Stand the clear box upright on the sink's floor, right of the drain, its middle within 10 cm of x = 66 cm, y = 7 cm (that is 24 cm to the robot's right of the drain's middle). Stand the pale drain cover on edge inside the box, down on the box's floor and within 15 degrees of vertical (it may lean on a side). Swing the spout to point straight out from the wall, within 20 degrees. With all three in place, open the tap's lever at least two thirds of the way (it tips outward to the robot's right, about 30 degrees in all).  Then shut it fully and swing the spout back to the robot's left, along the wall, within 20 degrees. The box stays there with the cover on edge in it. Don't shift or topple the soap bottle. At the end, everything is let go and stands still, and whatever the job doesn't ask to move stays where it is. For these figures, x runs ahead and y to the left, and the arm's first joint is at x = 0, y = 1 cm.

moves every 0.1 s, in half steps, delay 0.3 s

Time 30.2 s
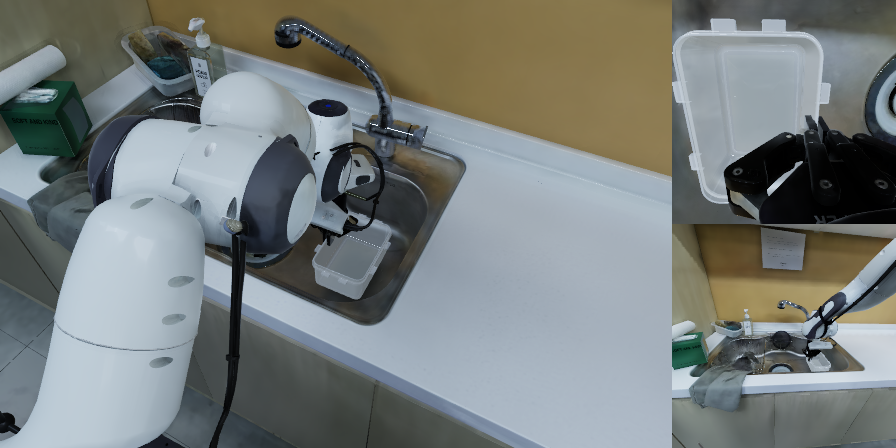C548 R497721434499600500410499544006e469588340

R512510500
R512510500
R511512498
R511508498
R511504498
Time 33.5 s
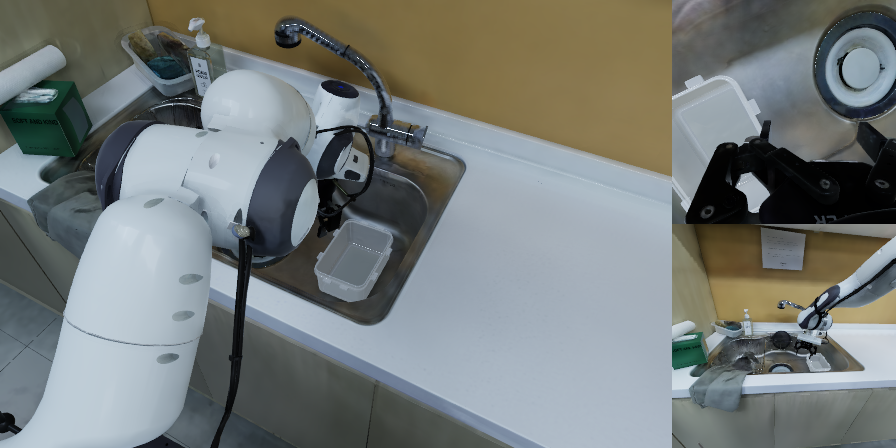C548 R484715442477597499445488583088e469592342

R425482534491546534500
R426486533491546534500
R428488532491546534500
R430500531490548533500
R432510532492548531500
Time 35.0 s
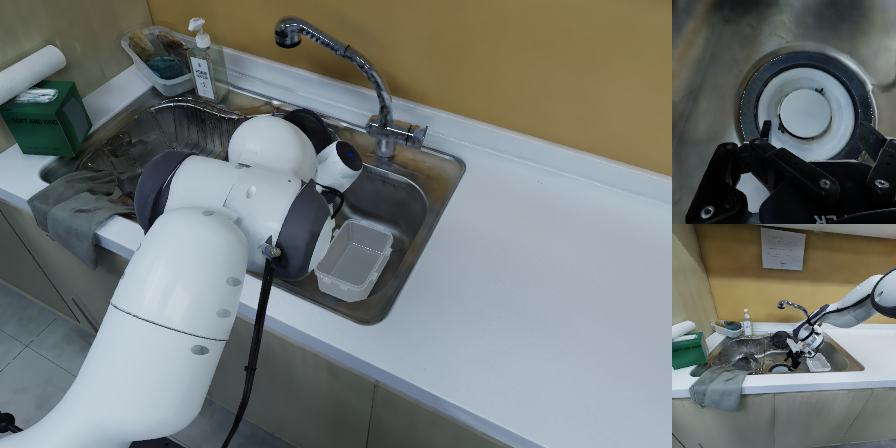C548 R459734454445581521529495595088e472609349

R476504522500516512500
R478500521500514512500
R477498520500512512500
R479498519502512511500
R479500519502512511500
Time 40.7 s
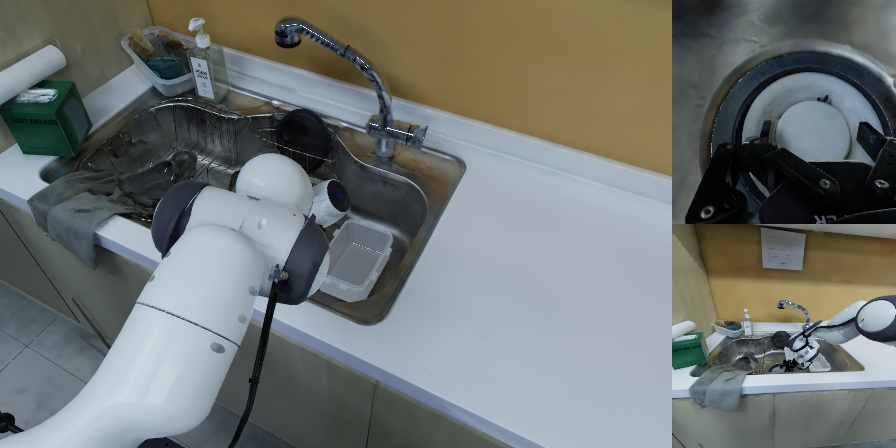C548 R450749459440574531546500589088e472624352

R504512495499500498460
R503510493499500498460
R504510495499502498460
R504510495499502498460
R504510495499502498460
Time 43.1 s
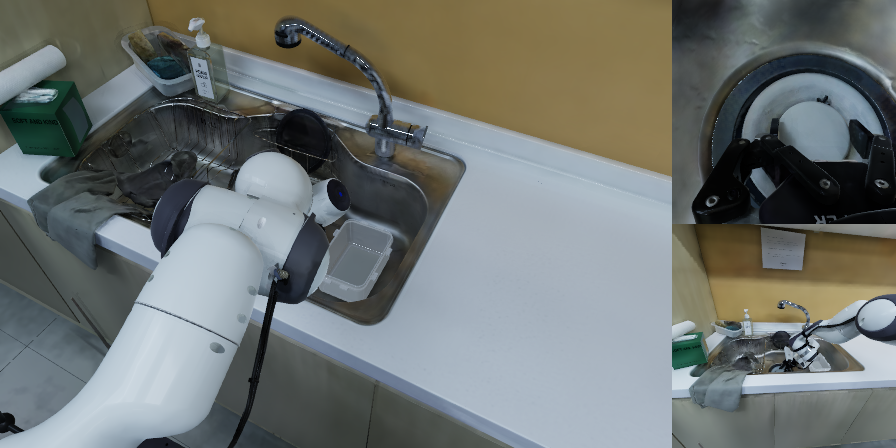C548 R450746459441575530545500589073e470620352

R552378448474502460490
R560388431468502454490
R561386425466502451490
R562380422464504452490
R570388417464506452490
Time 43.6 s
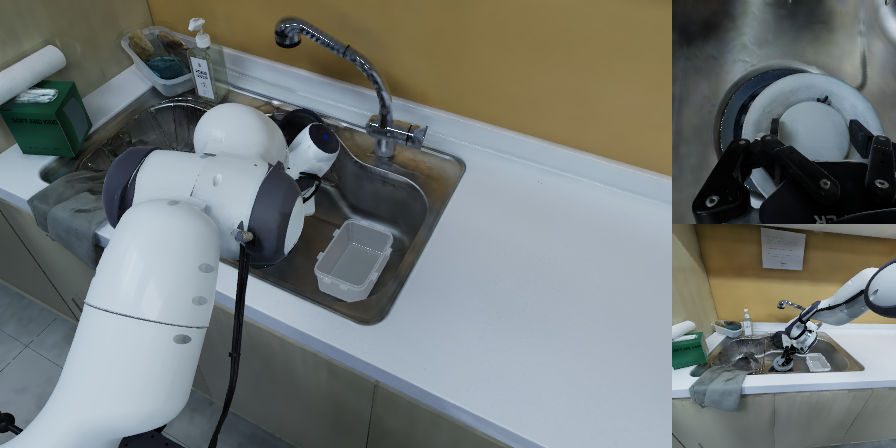C548 R458725462460588524545496589073e462603349

R580398413465506453490
R589416409468508454490
R595432408468508454490
R577450417473508465490
R577460417475508469490
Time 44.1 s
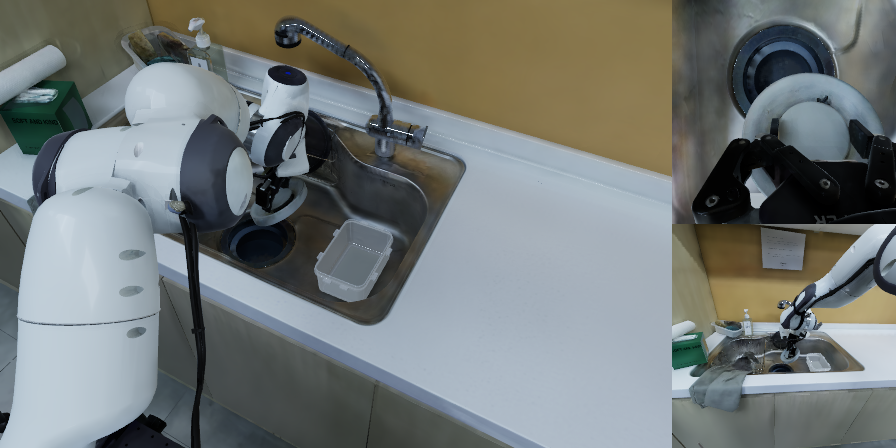C548 R469709455490599509543497590073e451592346

R584464415476508466490
R581466419478508469490
R585468417477508467490
R588470415477508467490
R584472420478510469490
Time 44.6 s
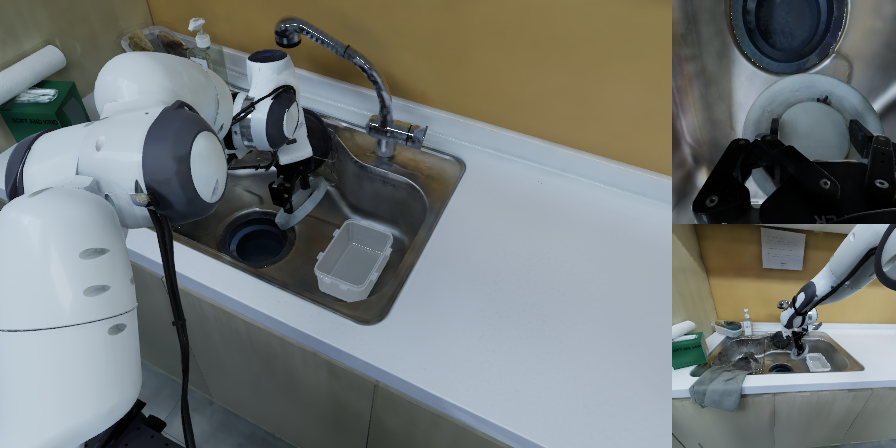C548 R483705447513599497542497591073e446589345

R588474419478510466490
R594476421477510465490
R589478424478508466490
R587480425478508466490
R581480429481508470490
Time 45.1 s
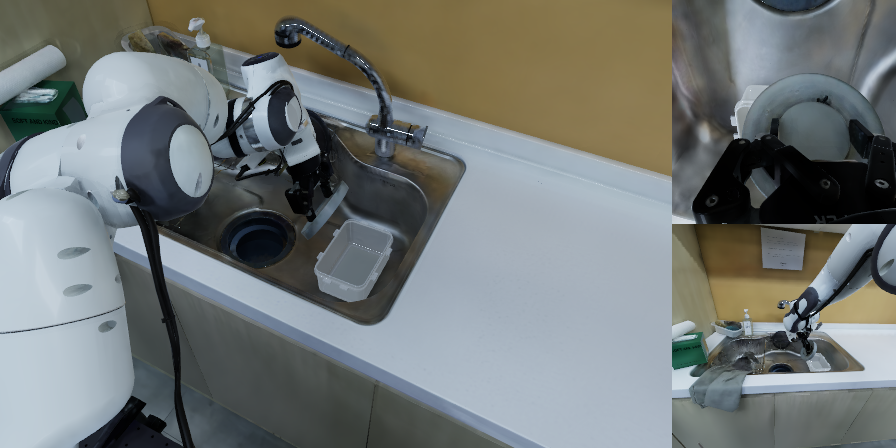C548 R497703439532594487542498591073e443589345

R574478434482510471490
R565478439484510475490
R553476445487510480490
R546476449489510483490
R541474452490508485490
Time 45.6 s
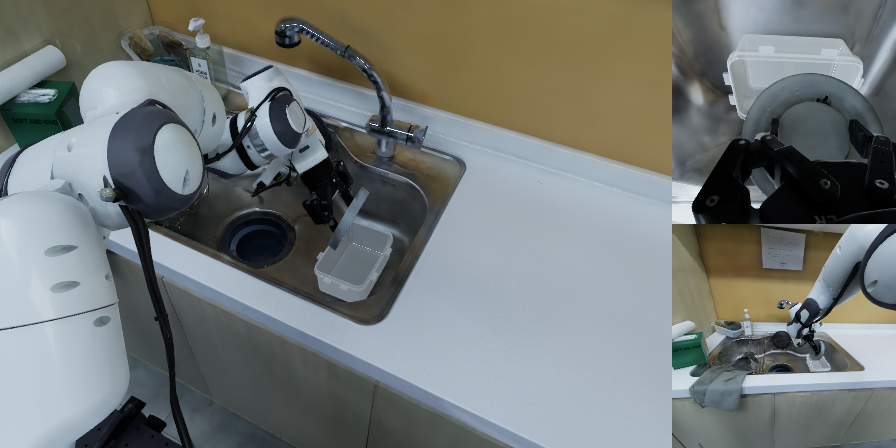C548 R509703432548585479542499591073e440592346

R539474454491508487490
R539474454491510487490
R538474452491510487490
R538474452490510488490
R535476454491510489490
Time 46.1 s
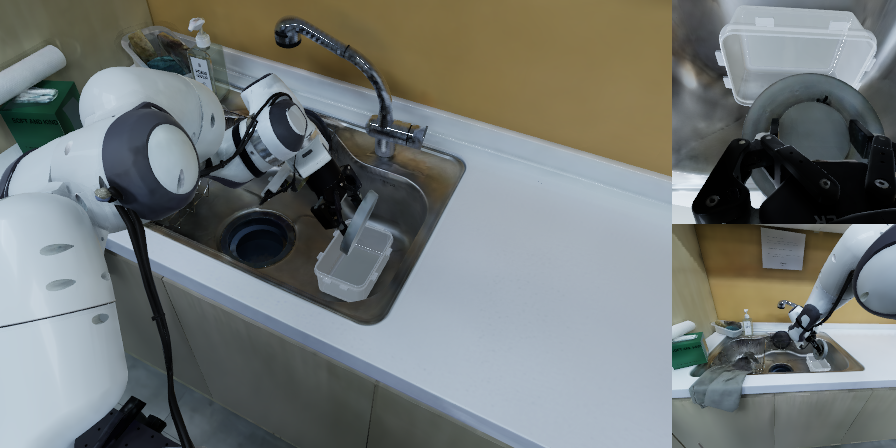C548 R514703430554581476542499591073e439594347

R527476457492510491490
R523474462495508492490
R519474464496508493490
R519474464496508493490
R519474464494510494490
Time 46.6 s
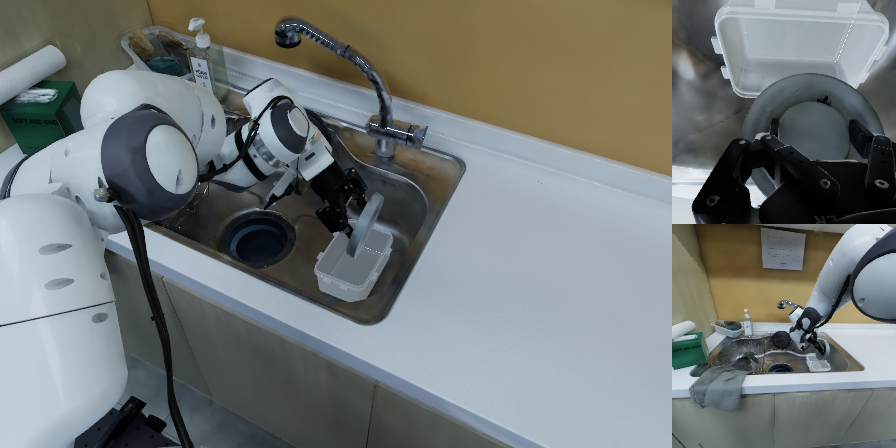C548 R516703429556578474542500591073e439595347

R514478467495508496490
R506484477
R499488487
R495492492
R492494495
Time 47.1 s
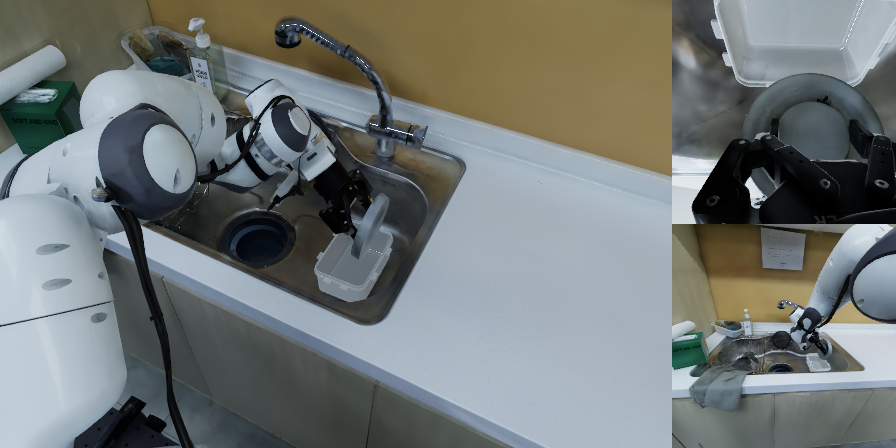C548 R519701425558576470545500589073e439594347

R493498497
R496502500
R498504501
R499506503
R501504502
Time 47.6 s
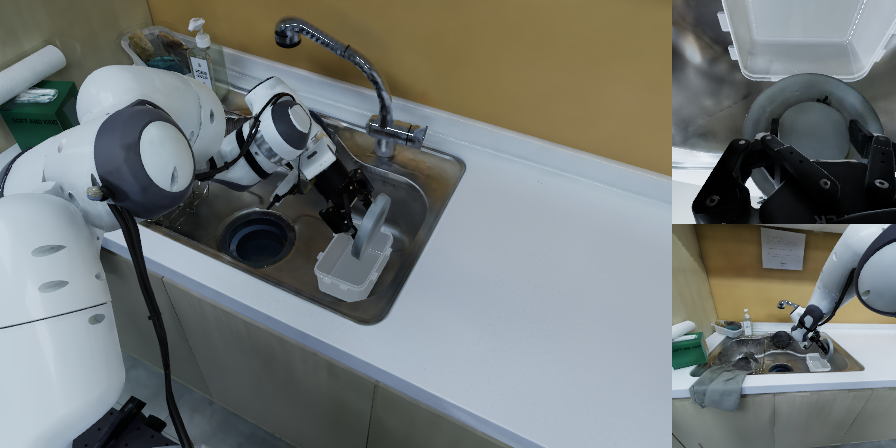C548 R518699424558576470546500589073e439592346

R502502503
R502502503
R502502503
R502502503
R504502502
R504502502
R502502503
R500500504
R500500504
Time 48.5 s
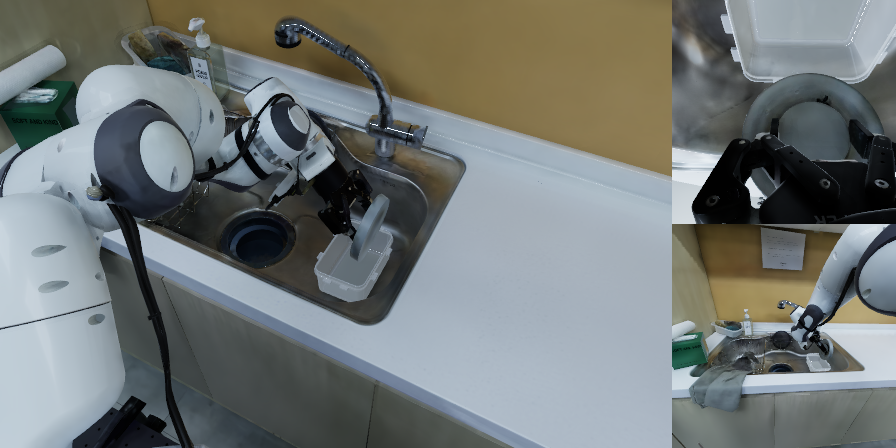C548 R518700423557576470546501589073e439592346

R500500504
R505530504
R508558502
R511558502
R516576502
R518580503
R515580505
R516574506
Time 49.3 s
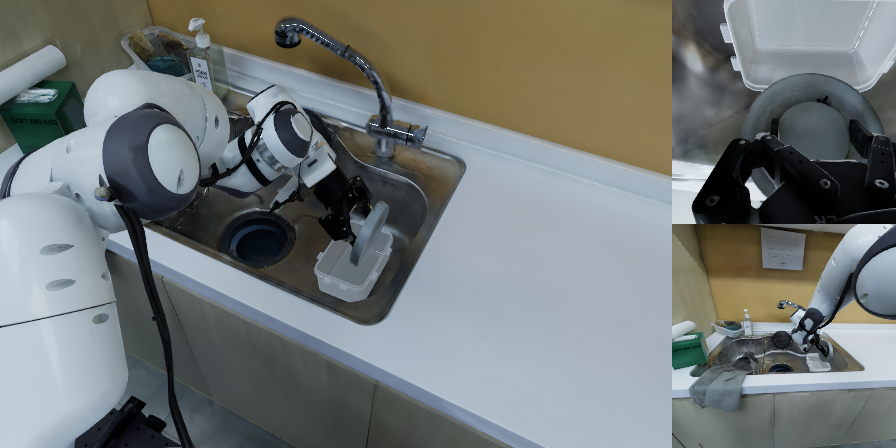C548 R518706423557577469546501589073e440595348

R513552509
R512544511
R509538511
R508536512
R508534509
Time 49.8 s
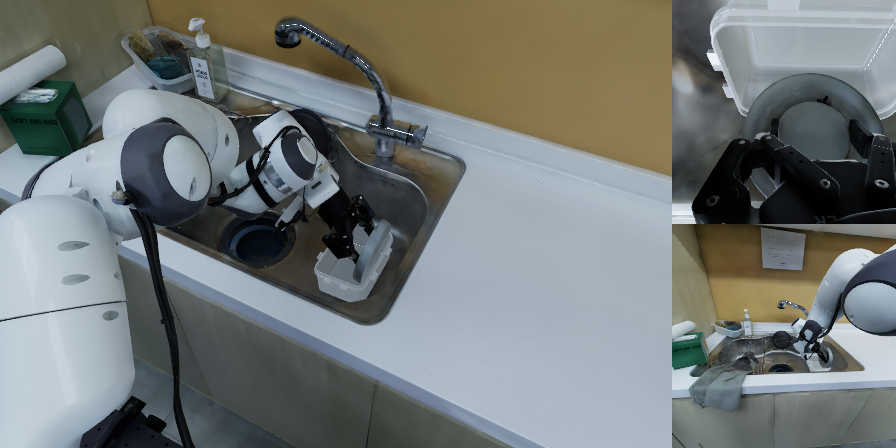C548 R520717421557576469546501589073e441601350

R508532509
R508530509
R508532509
R508532509
R507530507
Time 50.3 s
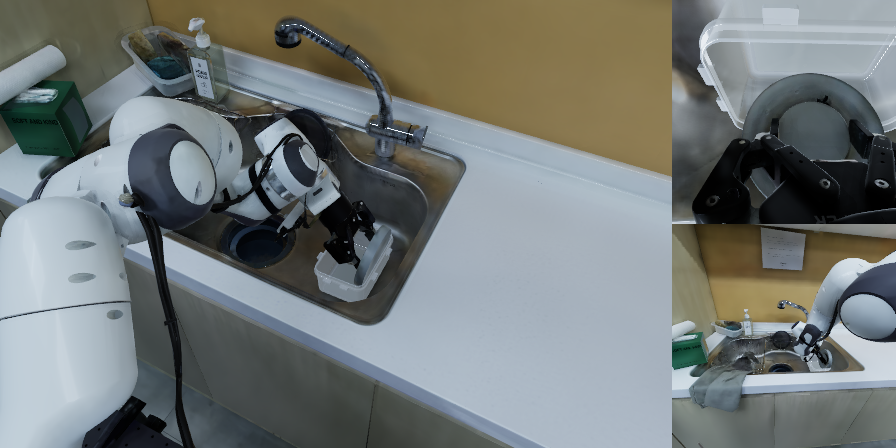C548 R521721421557576469546501589073e441603351

R507524507
R505518508
R505514508
R505514508
R504512507
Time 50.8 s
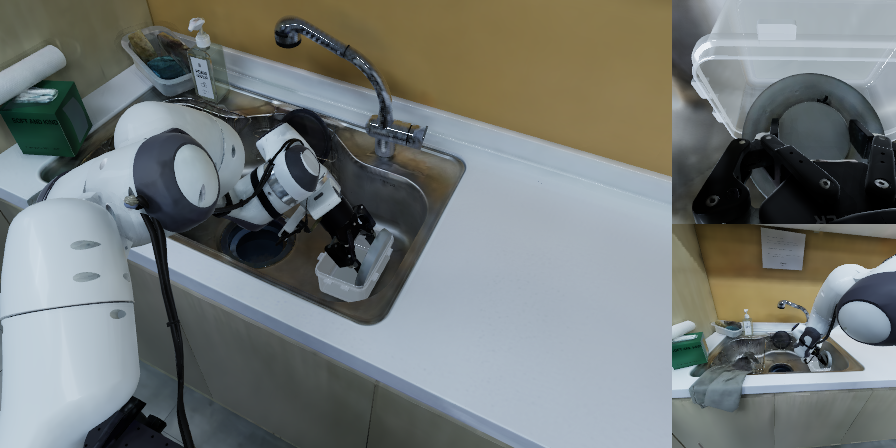C548 R521723421558576469546501589073e442605352

R505510504
R504506502
R503506501
R502506499
R501506497
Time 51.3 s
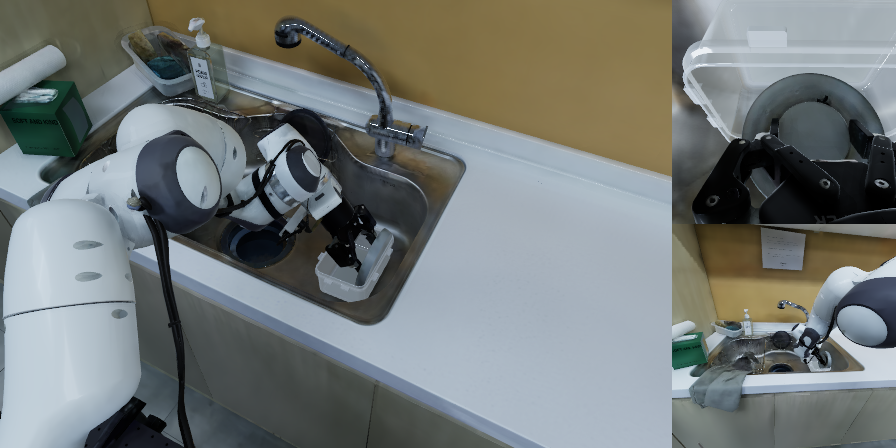C548 R521724423557576470546500589073e442606352

R501506497
R501506497
R500502500500498500515
R498498501500500500515
R498498501500498500515
R500496500500498500509
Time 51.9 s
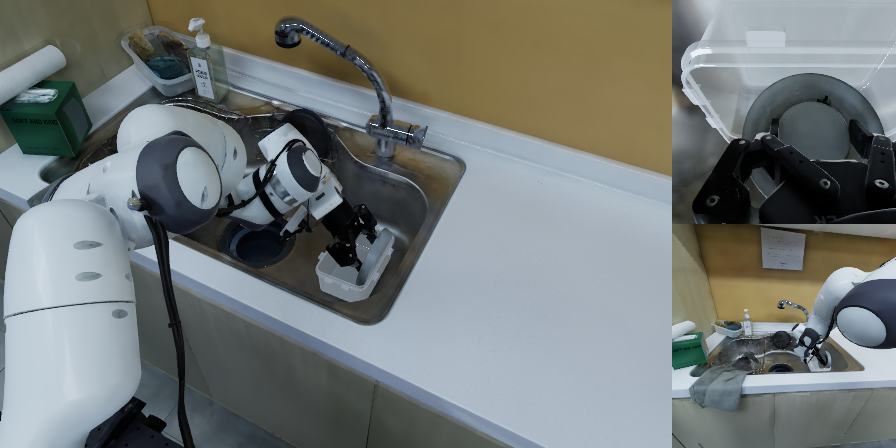C548 R522724423557576470546500589073e442607352

R484470508
R469444515
R449406528503500501500
R435376532507500503500
R434350535516500506500
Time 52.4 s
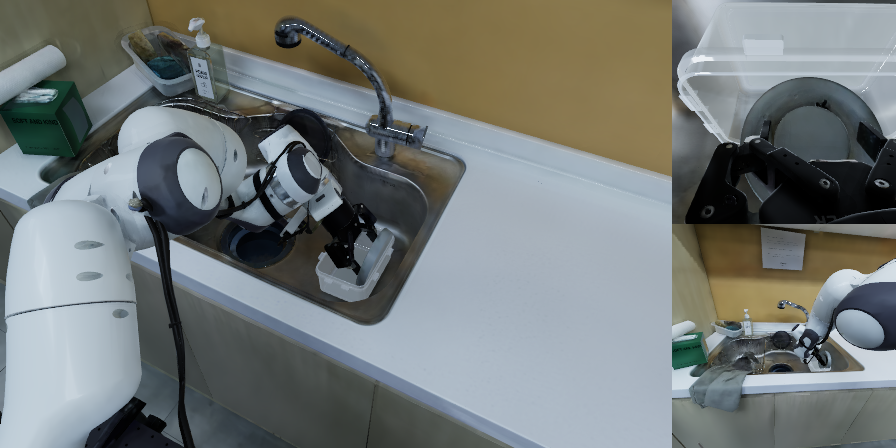C548 R521725425558577472545499589088e441606352

R440338536524500511500
R449336528530502514500
R454342520534502516500
R455350519537500517500
R453356519538500518500
